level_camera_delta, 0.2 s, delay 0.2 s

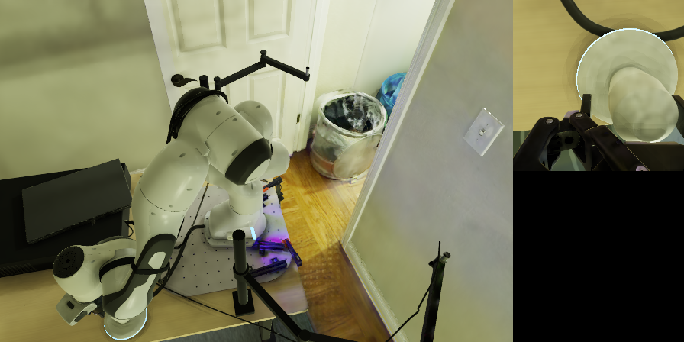R -397 1041 323, 0 100 0, 99 0 10, 71. Camera 1073, 0 78 63, 100 0 0

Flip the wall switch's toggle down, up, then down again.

R497501499500500500513
